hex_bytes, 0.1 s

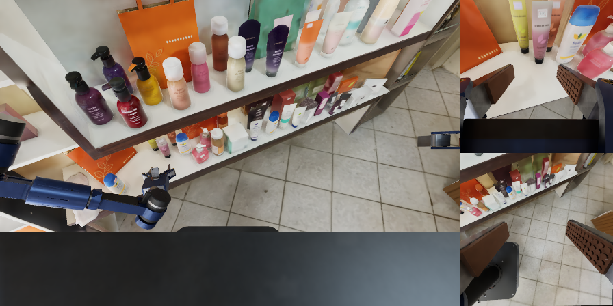R 442 372 263, 3 84 55, 100 -3 -1, 75. L -288 830 441, -15 56 81, 98 -1 19, 64. Base. Camera 925, 1 85 53, 100 -1 0

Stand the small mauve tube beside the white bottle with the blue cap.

8008008008008008000008788008B58008008002AD800800800
